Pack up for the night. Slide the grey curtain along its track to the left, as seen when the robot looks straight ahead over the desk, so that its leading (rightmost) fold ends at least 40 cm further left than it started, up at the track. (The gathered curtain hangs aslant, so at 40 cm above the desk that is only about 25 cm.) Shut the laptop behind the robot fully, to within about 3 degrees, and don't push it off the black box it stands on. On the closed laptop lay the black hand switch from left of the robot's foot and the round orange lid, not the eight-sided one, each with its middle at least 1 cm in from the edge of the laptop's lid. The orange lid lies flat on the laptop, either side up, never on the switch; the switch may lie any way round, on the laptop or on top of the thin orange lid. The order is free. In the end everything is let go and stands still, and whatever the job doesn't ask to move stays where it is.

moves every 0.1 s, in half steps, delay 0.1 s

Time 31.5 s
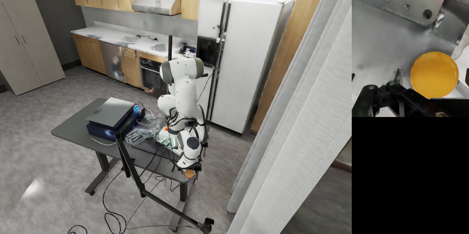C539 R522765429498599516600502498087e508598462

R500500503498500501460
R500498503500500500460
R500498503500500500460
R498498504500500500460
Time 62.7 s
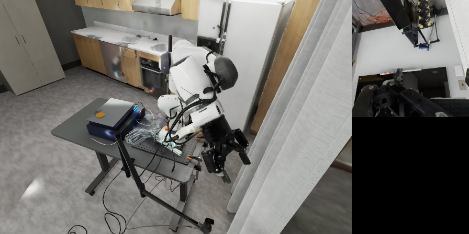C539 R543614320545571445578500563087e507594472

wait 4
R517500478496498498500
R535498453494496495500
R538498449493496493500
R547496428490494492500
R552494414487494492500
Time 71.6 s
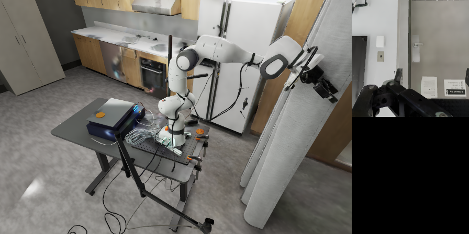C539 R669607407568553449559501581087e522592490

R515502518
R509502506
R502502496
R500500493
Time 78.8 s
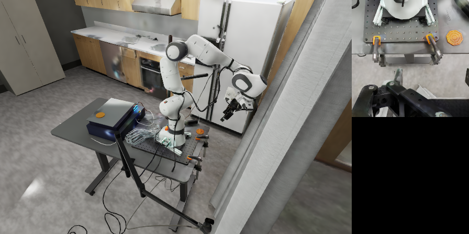C539 R576693485451586517538504592087e506592516

R476536571512502516500
R476536571512502516500
R478534567512502516500
R483524549508504511500
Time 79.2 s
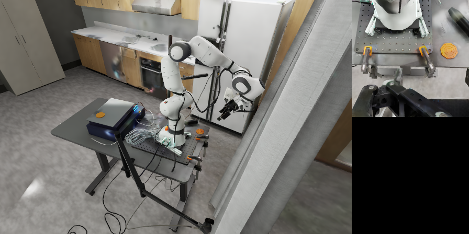C539 R573698495444581519535503594087e508592514

R487520541509506509500
R488518535507506507500
R487516534507506507500
R489514532505506507500
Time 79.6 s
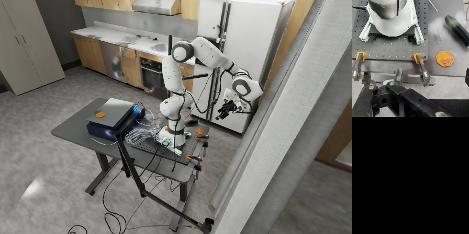C539 R571701500440577520534502594087e510591512

R489512530505506507500
R491512529505508507500
R490510527503508505500
R491510526505508504500
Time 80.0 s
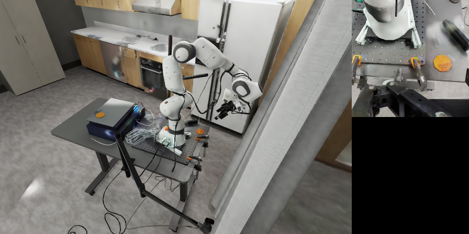C539 R570703503437575521533501594087e512591510

R492508523505506504500
R493506517502506503500
R495504513501508502500
R495504511501508502500
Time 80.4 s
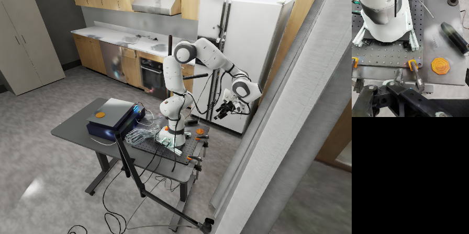C539 R569704505436574521532501595087e513591509

R496502508503508500500
R496502508503508500500
R496502505500506500500
hold
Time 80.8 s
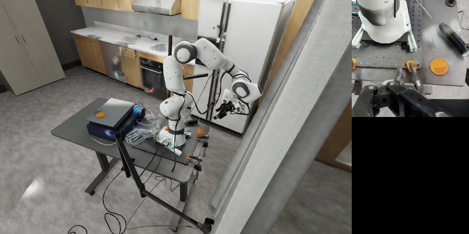C539 R569704506436573523534500594087e513591509

hold
hold
hold
hold
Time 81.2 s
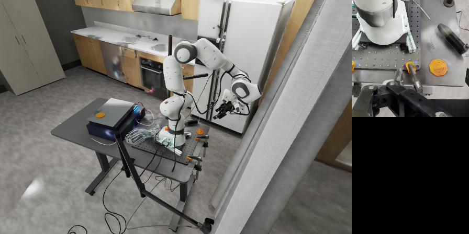C539 R569704507436573524535500594087e513591509

hold
hold
hold
hold
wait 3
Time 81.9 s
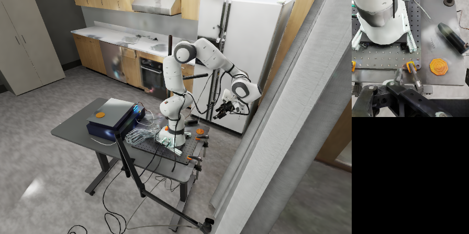C539 R569704506436573524536501593087e513591510

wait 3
R498512501e508500494
R488546501496492505500e525500483
R471592504490484510500e549502465
R452638515488472514500e578506440
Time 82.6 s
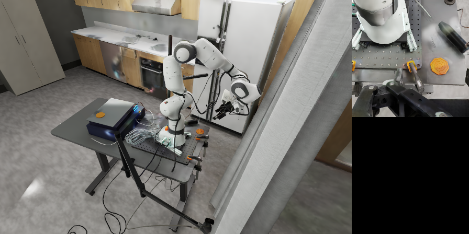C539 R568706506436574523535502594087e514591509

R433672533488460514500e602512411
R420682564494450509500e618522386
R415674601504444499500e624532367
R417652646519442489500e622544353
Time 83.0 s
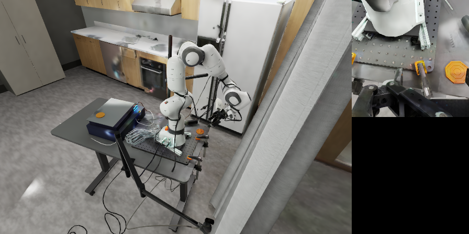C539 R558728509431572505517510598087e522592502

R421620690537444476500e610552340
R429574719551452469500e593558337
R443524718559464469500e573560346
R459490692558476474500e555556363
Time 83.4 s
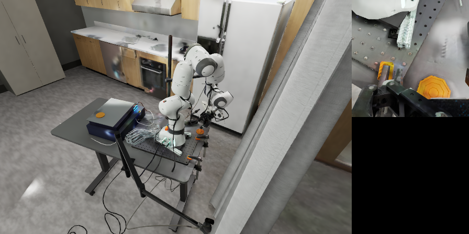C539 R545747531440580493488499599087e535597488

R476474647548488481500e539548389
R492474596534496489500e527538417
R501480558521500495500
R508484536513500498500
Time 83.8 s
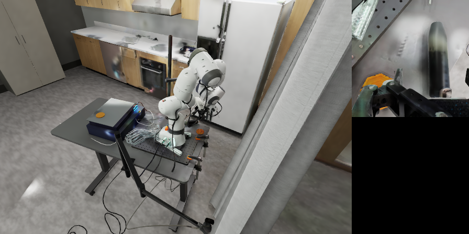C539 R540746549447585504478482596087e540601477

R510488528508500497500
R509490523508500497500
R511490522507500495500
R508490519
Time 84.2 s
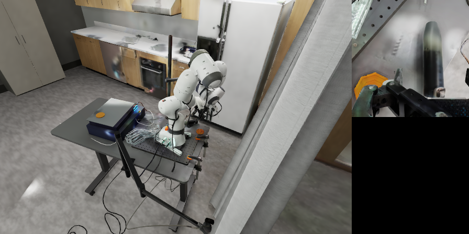C539 R540746551448585506478479595087e540602474

R506492515
R504494509
R505498504
R504500499
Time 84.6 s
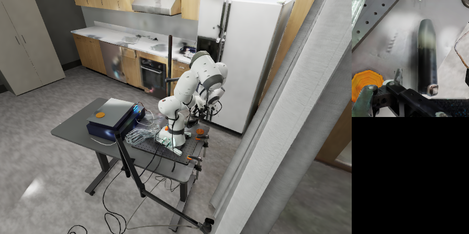C539 R541745553448585509478477595087e541604471

R503500498
R502502496
R501502494
R499502496
R499502496
R499502496
R499502496
R499502496
R489520498498500501490
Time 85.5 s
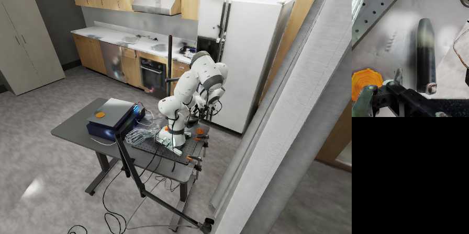C539 R541744553448585509478477595087e542604471

R476540500498500501490
R463558504498500501485
R459564507499498498493
R468550503499498498494
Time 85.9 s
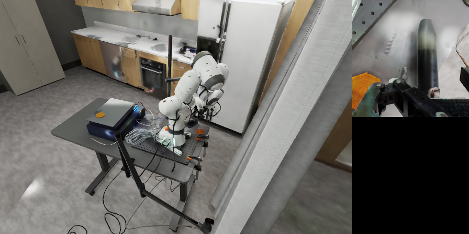C539 R539749554448585509479477595072e545605474

R474546501
R480542499
R482538498
R480534499
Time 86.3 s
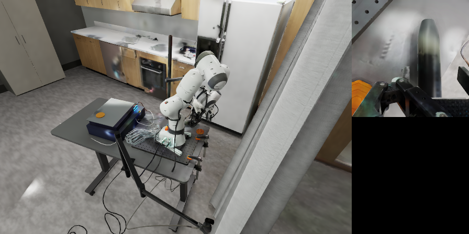C539 R535754554448585508478477595069e549606480

R478530501
R478528501
R477524502
R477524502
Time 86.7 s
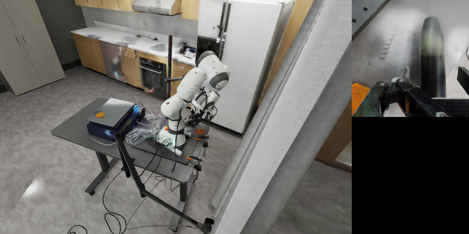C539 R534758554449585508477478595069e552607483

R475524503
R476522504
R478516503e526520499
R481512504e523518494
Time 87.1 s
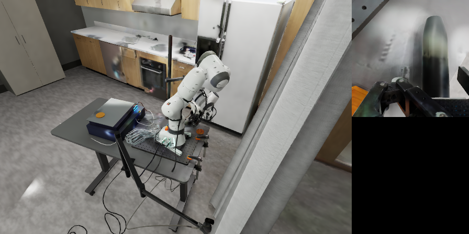C539 R533760554449586507477479595069e554608485

R482510505
R482508505503504505500
R482506505503504505460
R483506504502502503460
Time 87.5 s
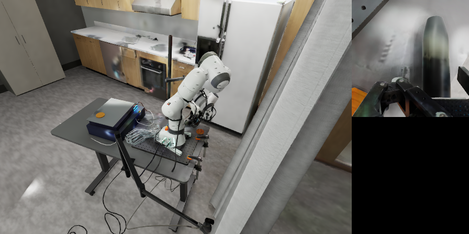C539 R532761554449586507477479595068e555609485

R488504504501502502460
R494502502500500500460
R498500501500500500460
R502500499500500500460
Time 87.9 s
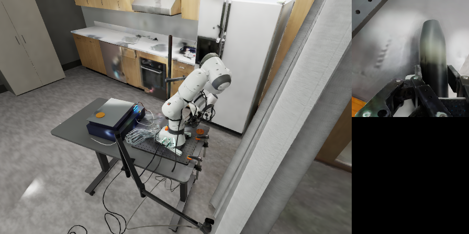C539 R530762555448585509479477595040e557610484

R502500499500500500460
R502500499500500500460
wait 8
R512476496
R524452493
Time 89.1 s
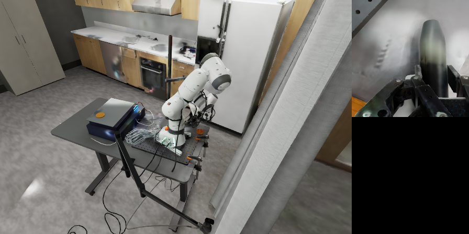C539 R530762555448585509479477595039e556610484

R534430486497500500490
R543418475
R552412456492502496490
R557408443488504494490
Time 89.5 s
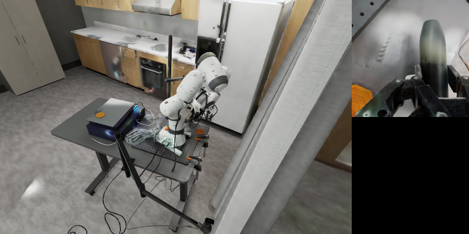C539 R535753555448585510480477595039e548607476

R567402421486508490490
R574400407482512488490
R574388407481512487490
R573372417484512484490
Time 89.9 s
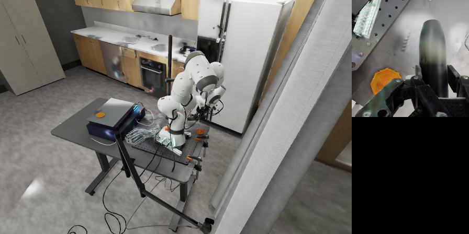C539 R545740544453588505482485597039e531602464

R567350443490508482490
R561334462495502479490
R550322477498498477490
R543318485499494474490
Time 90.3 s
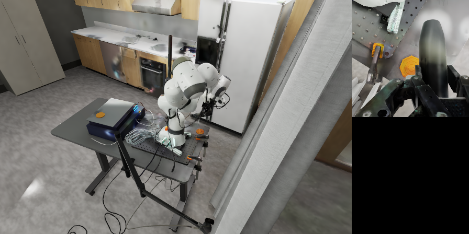C539 R554722535461592500484492598039e514605451

R538318488499490474490
R536318489499488474490
R533318494500486476490
R530318501498486477490
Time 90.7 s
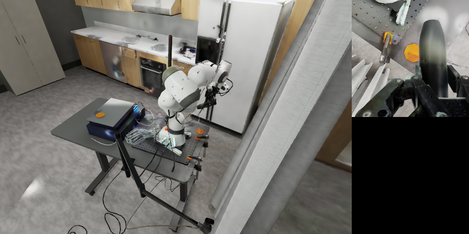C539 R560698534472596499477495597039e506612442

R520316515501482480490
R514316530500478483490
R502362528500482490490
R495364538500478493490
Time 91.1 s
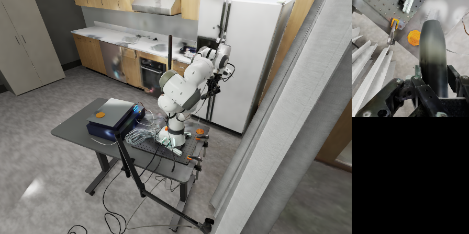C539 R564675536485599498469498595039e506614440

R492360547500474493490
R488344562500468493490
R484332578500464493490e561450569
R487372561498472497490e553456561
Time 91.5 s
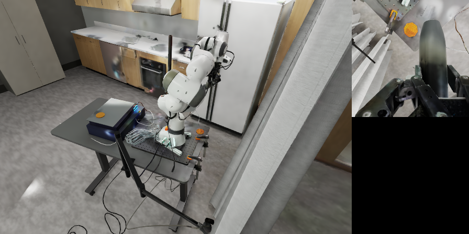C539 R564658542491600499459498591039e511612442

R482376569496470498490
R480374575497468500490
R472358588499462498490
R463346600499458496490e541440613
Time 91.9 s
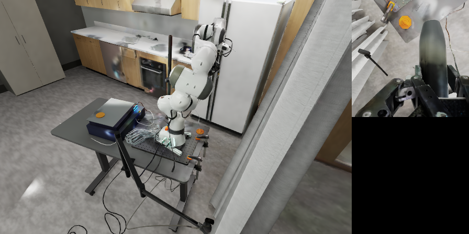C539 R562643553495600499446498584039e520608449

R469380573498468497490e533454592
R458386579498466497490
R453386582500462497490
R436380594503454498490
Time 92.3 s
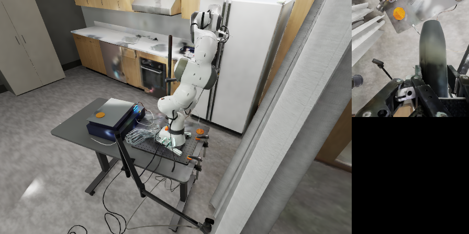C539 R558628565498600500433499575039e525602461

R422378604503450498490e505454621
R416394596500454497490e502460614
R418410585500460497490
R423424574500464500490
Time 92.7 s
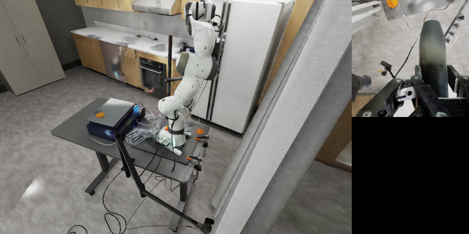C539 R548616580501600503419499559039e528597473

R444440552501472502490
R443446547501472502490
R437450547501470502490
R425448553502468503490e490486566
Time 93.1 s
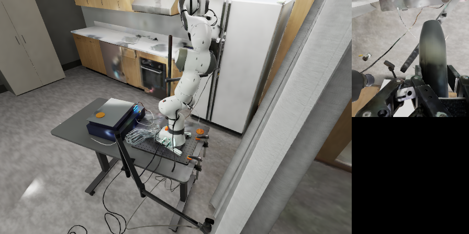C539 R539610589503600505412500548039e527595482

R435454546501472502490e493490559
R430458547501472502490
R427460546503472500490
R422460550503470500490
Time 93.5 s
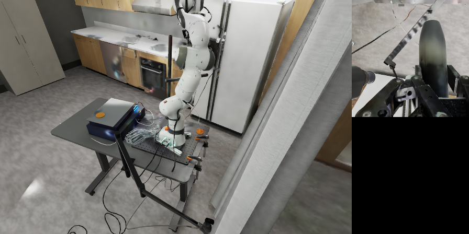C539 R530608597503600506407500537039e526593489

R432464543504474502490
R430464549504474502490
R426466555507472503490
R418464560507468503490e464492560
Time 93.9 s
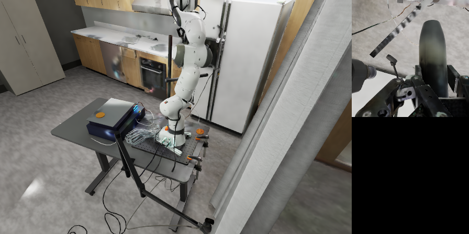C539 R520606603503600507404501527039e523592494

R431466551507474503490
R428464553506472501490
R428464553507472503490
R425462553507472503490
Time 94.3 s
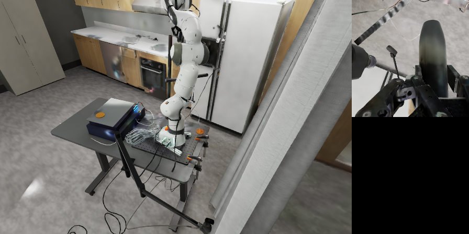C539 R511605610502600509401501515039e520591500

R431464551506474501490
R449466538506480501490
R457468533506482501490
R461468528506484501490
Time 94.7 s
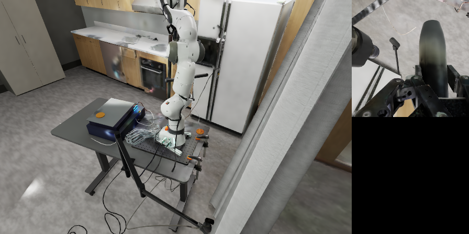C539 R503604616502599511400501506039e515591506

R461468525505484504490
R464470523505486504490
R466470521505486504490
R469472519504486502490
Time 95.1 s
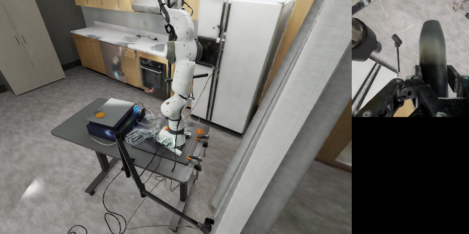C539 R499603619501599511400501502039e512591509

R469472519504488502490
R469472519504488502490
R473474517504488502490
R476474512504490502490
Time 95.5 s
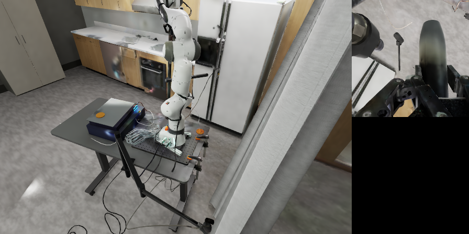C539 R497603621501599512400501499039e510591511

R481474508504492502490
R483474504505492504490
R485474503505492504490
R487476502503492505490
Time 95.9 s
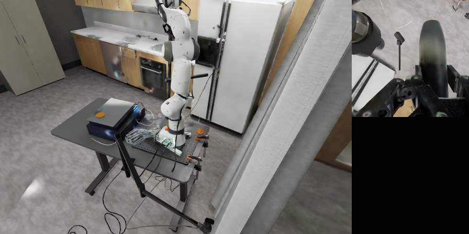C539 R496603622502599512400502498039e509591512

R490478502502494503490
R494486502
R497494500
hold
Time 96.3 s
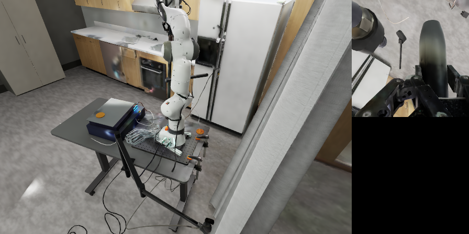C539 R494599623499599515400500495039e508591512

R501504494
R502504496
R502502496
R503500498
